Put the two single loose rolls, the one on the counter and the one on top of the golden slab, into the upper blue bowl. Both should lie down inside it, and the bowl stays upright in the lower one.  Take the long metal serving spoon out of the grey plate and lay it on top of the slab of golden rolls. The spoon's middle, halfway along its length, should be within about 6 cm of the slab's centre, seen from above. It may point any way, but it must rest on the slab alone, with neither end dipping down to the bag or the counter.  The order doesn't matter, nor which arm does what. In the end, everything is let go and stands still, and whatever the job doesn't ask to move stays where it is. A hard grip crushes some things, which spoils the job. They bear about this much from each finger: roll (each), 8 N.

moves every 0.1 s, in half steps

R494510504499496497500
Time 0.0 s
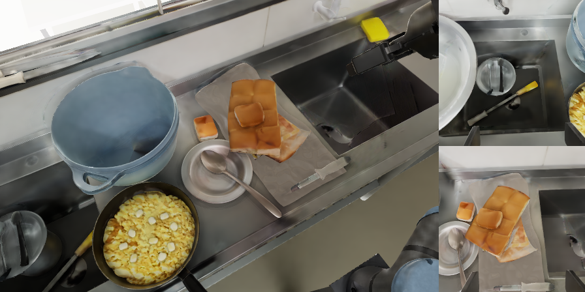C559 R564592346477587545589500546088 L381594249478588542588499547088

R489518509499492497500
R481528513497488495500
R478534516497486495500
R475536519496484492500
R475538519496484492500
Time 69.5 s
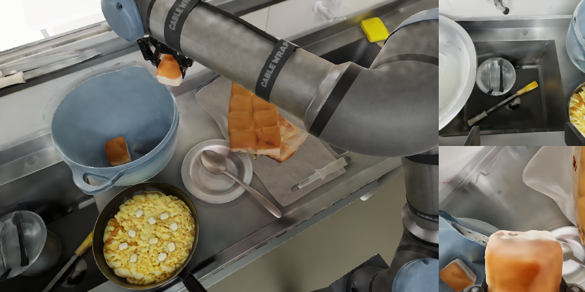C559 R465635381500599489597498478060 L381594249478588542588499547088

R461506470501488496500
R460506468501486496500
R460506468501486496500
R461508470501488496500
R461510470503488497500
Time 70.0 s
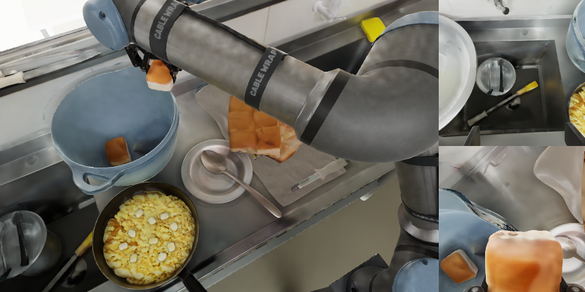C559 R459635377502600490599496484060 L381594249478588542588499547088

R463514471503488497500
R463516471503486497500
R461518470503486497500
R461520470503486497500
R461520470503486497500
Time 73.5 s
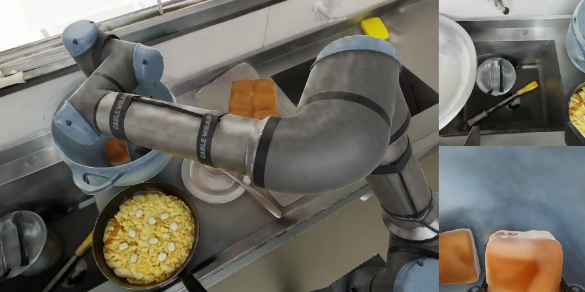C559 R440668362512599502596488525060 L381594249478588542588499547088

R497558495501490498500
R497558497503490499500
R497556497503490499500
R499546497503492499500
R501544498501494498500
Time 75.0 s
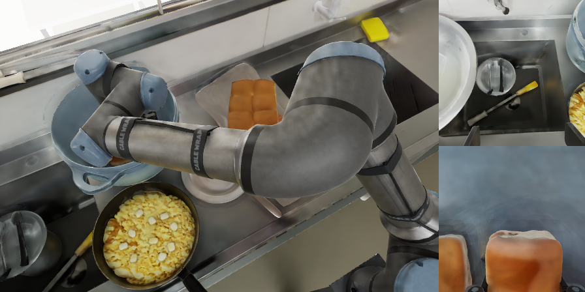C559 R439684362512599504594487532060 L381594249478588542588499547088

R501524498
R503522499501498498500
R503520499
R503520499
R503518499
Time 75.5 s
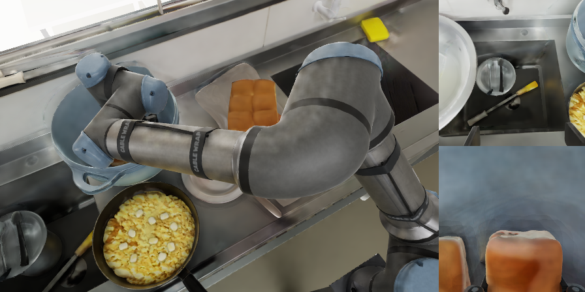C559 R439686362512599505594487532060 L381594249478588542588499547088

R501518498
R501516498
R501516498
R503516499
R503516499
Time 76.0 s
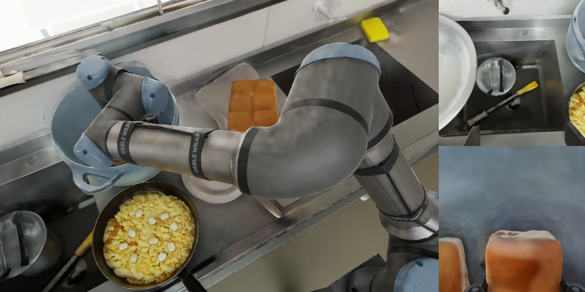C559 R439687362512599505594487533060 L381594249478588542588499547088

R503516499
R503516499
R503516499
R503516499
R503514499
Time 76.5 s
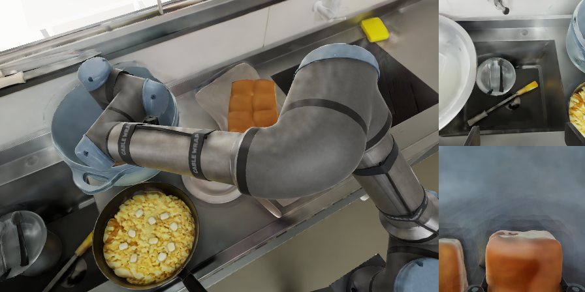C559 R439688362512599505594487533060 L381594249478588542588499547088

R503512499
R503510499
R503510499
R503508499
R501506498
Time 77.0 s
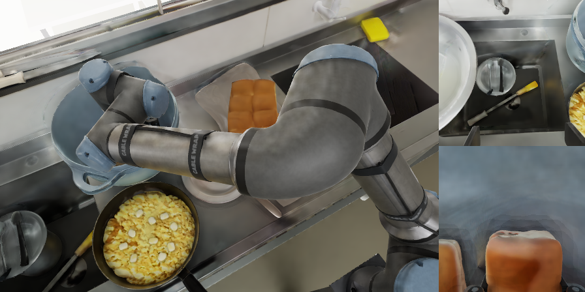C559 R440690362513599505594486533060 L381594249478588542588499547088

R501504498
hold
hold
hold
hold
R500498500500498500518
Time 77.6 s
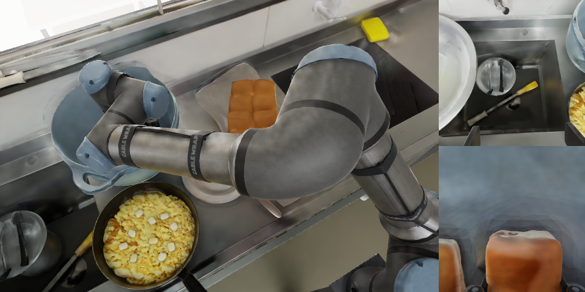C559 R440690361513599505593486533060 L381594249478588542588499547088

R500496500500498500518
R500496500500498500518
R500496500500500500518
R498484499500500500510
R496472499
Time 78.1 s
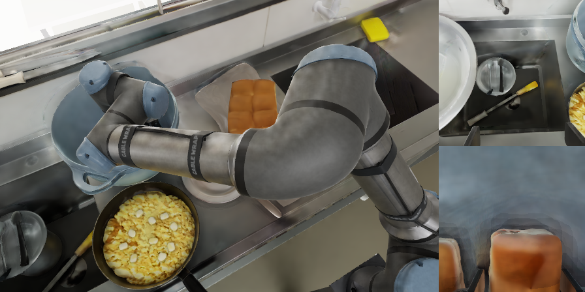C559 R440690361513599505593486534078 L381594249478588542588499547088

R494460498
R494452500
R494450500
R494448498
R494456498
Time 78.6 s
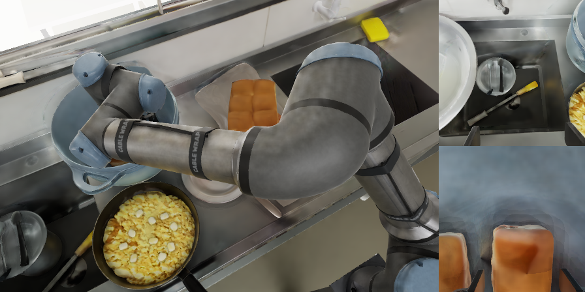C559 R439684361513599505593486534078 L381594249478588542588499547088

R496456499
R499456497
R501452498
R503450497
R505448497
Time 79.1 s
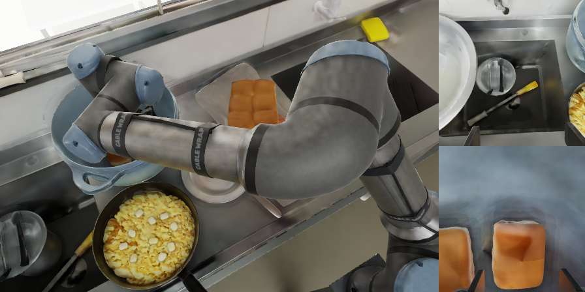C559 R439678361513599505593486534078 L381594249478588542588499547088

R503454497
R506454496
R508454496
R512452496
R512452496
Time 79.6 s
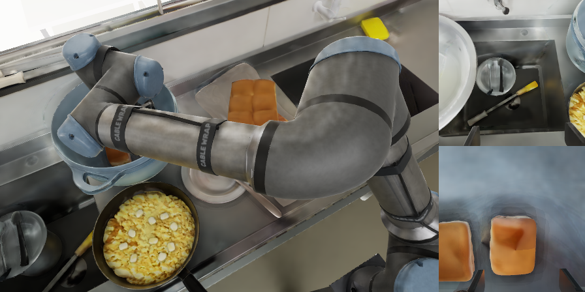C559 R441671360513599505593486534078 L381594249478588542588499547088

R514450496
R514450496
R514452496
R514452496
R514452496
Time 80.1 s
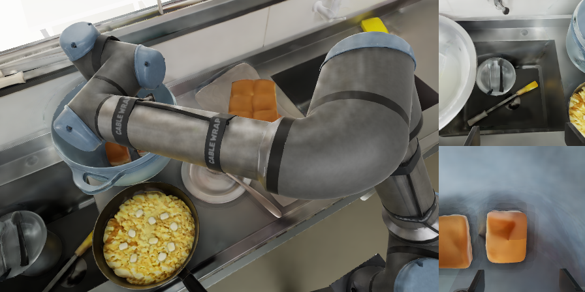C559 R443664359513599505593486534078 L381594249478588542588499547088

R516450497
R516450497
R516450497
R516450497
R515450499
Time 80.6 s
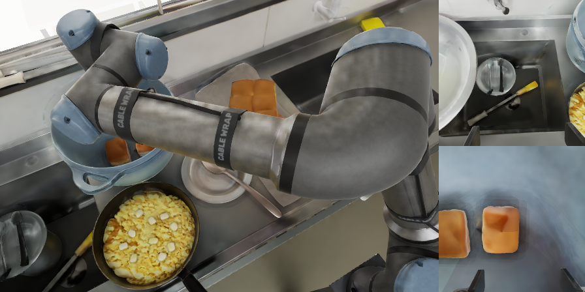C559 R445657358513599505593486534078 L381594249478588542588499547088

R515448499
R516448497
R516448497
R516448497
R516450497
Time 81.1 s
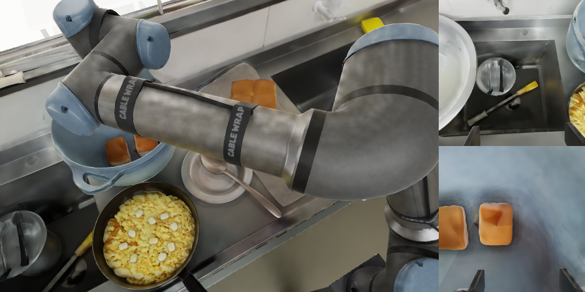C559 R447650358513599505593486534078 L381594249478588542588499547088

R516450497
R516450497
R513460498
R509472499
R504482501
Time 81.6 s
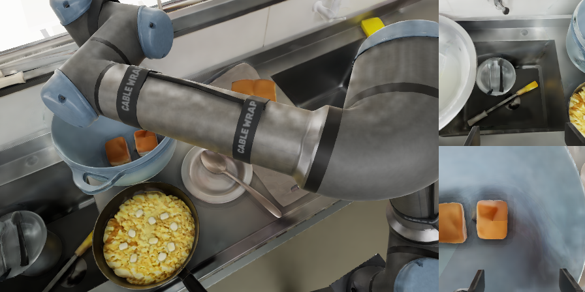C559 R450644357513599505593486534078 L381594249478588542588499547088

R502490501
R501492503
R501496503
hold
hold
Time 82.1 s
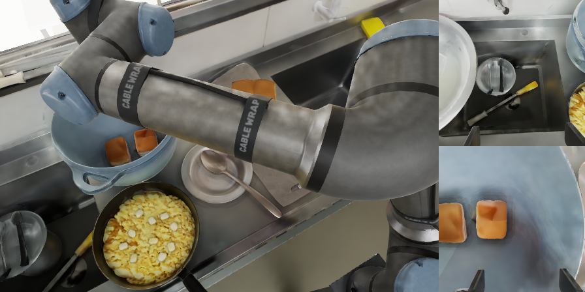C559 R450643357513599505593486533078 L381594249478588542588499547088

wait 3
R508498494
R518494489500496500500
R530490485
R536488480500494500500
R541486478497494501500
R541486478497494501500
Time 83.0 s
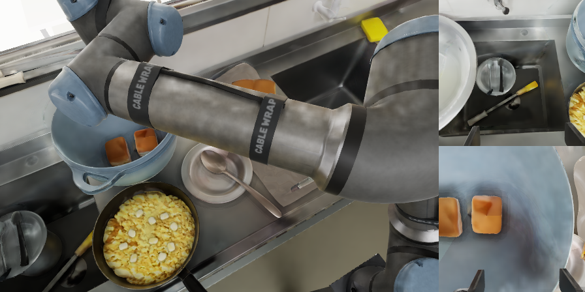C559 R454641356513599505593487535078 L381594249478588542588499547088

R544486476497494501500
R534490480
R536492480499494502500
R538496481499494502500
R540496480499492502500
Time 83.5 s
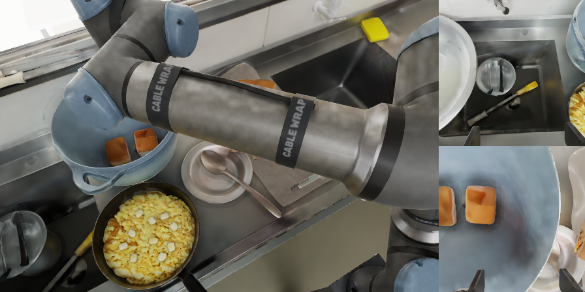C559 R460640353511599505592488538078 L381594249478588542588499547088

R541496478499492502500
R544496476497492501500
R544498476497492501500
R544498476497492501500
R536498480498494499500
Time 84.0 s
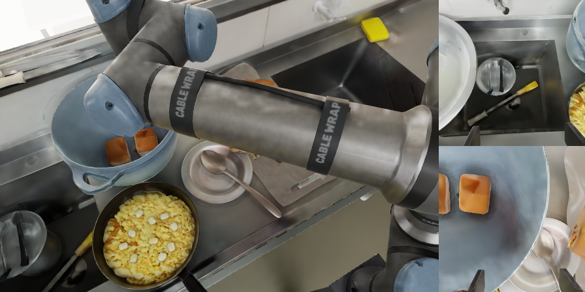C559 R466639350510599504590489542078 L381594249478588542588499547088

R536502480499494502500
R538504481499494502500
R540506480499492502500
R542508476497492501500
R533506482497492501500
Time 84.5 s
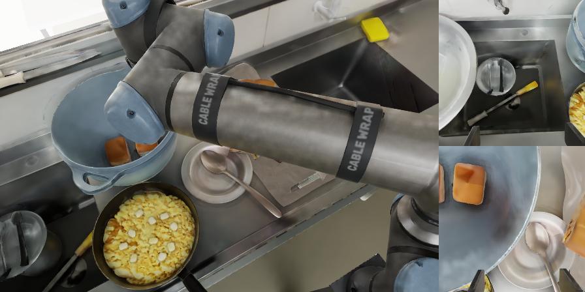C559 R472639347509599504589490545078 L381594249478588542588499547088

R533510482497492501500
R533514482497492501500
R536518480497492501500
R538520479499492502500
R541520478499492502500
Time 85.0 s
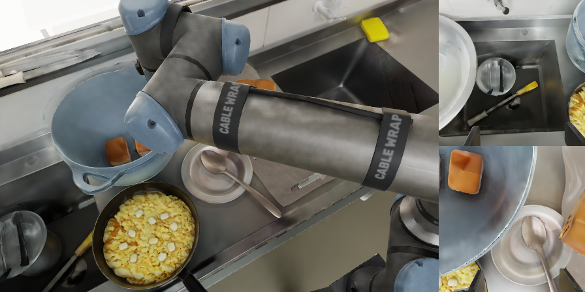C559 R477641344508600504587491548078 L381594249478588542588499547088

R541520478499490502500
R541520478497490501500
R538522479497490501500
R538524479497490501500
R538526479497490501500
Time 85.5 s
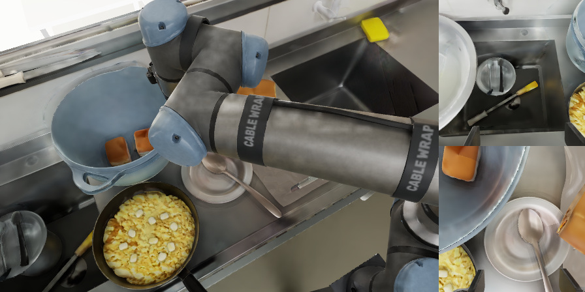C559 R483644341507600503585492553078 L381594249478588542588499547088

R538528479497490501500
R538528479497490501500
R540528480499490502500
R540528480499492502500
R533522483499492502500
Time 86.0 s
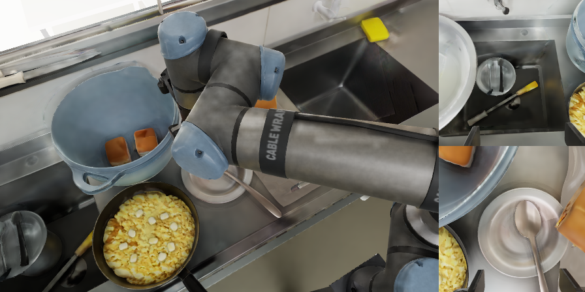C559 R489648338506600503582493557078 L381594249478588542588499547088

R531524483497492501500
R531524483497492501500
R533528483497492501500
R535530482497492501500
R538530481497492503500
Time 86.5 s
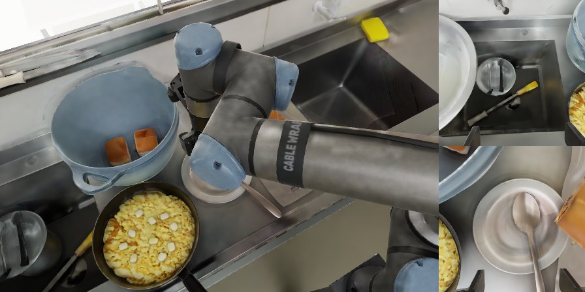C559 R493651336505600502580495560078 L381594249478588542588499547088

R538530481497492503500
R538530481499492504500
R531526483499492502500
R530526485499492502500
R531528483497492501500
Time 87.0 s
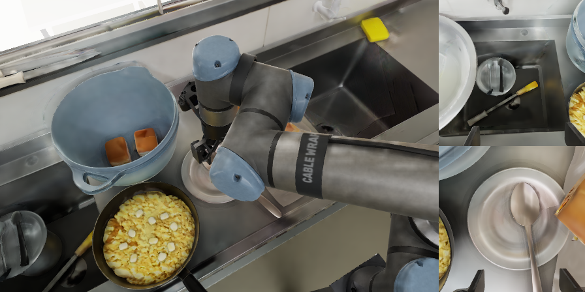C559 R498655334503600502577496564078 L381594249478588542588499547088

R533530483497492501500
R533532482497492501500
R535532482497492501500
R536532480499492502500
R536532480499492502500
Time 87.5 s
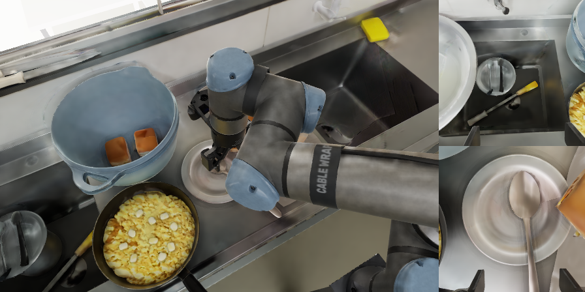C559 R503660331502600501574498567078 L381594249478588542588499547088

R530526485499494502500
R530526485497494501500
R531528483498494499500
R533530483498494499500
R535532482498494499500
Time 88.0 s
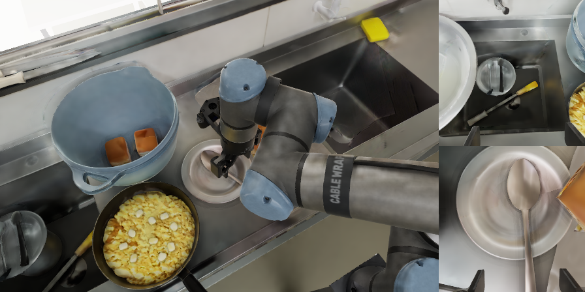C559 R508663329501600501572499569078 L381594249478588542588499547088

R535532482499494502500
R536532480499494502500
R535530482499494502500
R531526483
R528524484
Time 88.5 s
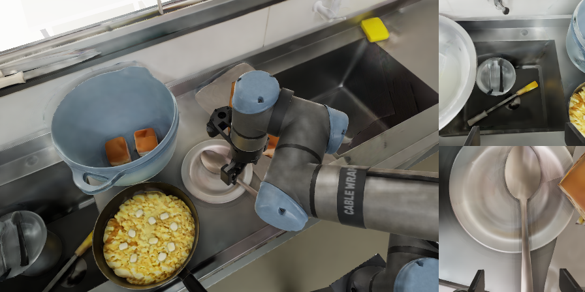C559 R513668326500600501570499571078 L381594249478588542588499547088

R526524485
R525522487
R523522489
R521520488
R518518489
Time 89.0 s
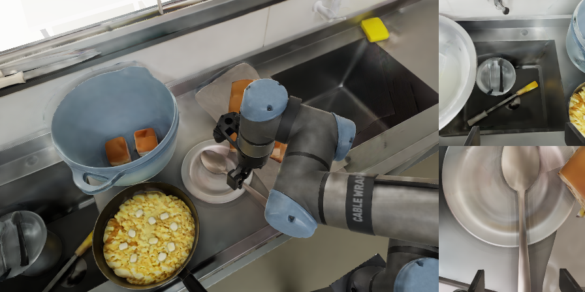C559 R516671325500600501570500571078 L381594249478588542588499547088

R518516489
R516516490
R514514490498498499500
R513512492
R511512491
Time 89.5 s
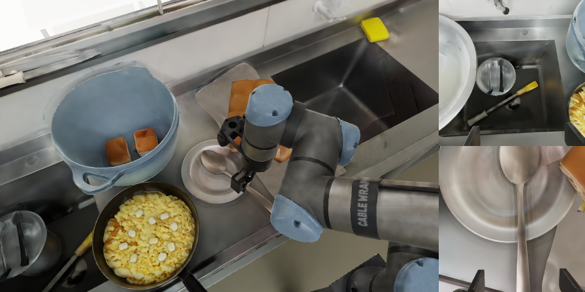C559 R519673324500600500570500572078 L381594249478588542588499547088

R511510493
R510510495
R510510495
R510508495
R508508494
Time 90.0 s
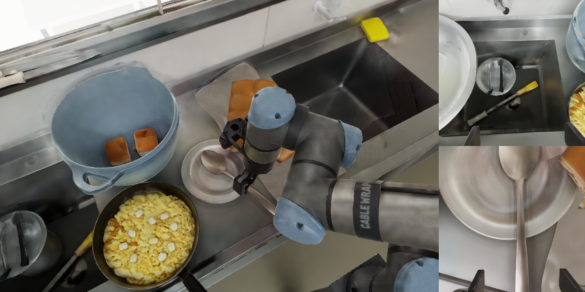C559 R520674323500600500569500572078 L381594249478588542588499547088

R508508494
R508508496
R508508496
R508506496
R508506496
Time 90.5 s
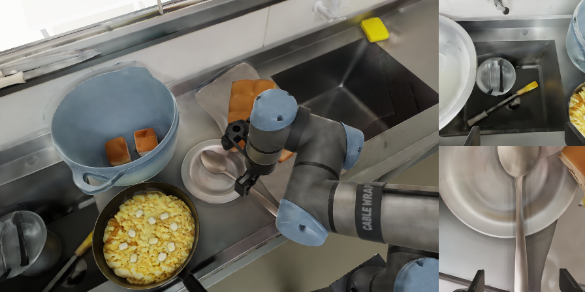C559 R521675322500600500569500572078 L381594249478588542588499547088

R508506496
R508506496
R506508494
R506506496
R504506495
